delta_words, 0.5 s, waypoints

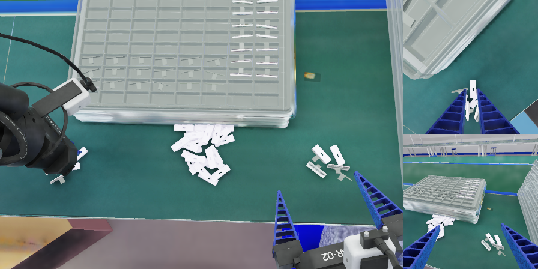R 112 543 65, -23 29 93, 97 3 24, 103. L -281 679 157, 16 98 14, 68 0 -73, 20. Camera 715, -8 97 25, 100 8 0

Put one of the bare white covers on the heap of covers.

L right 2 down 25 near 2 ccw 1 close 1
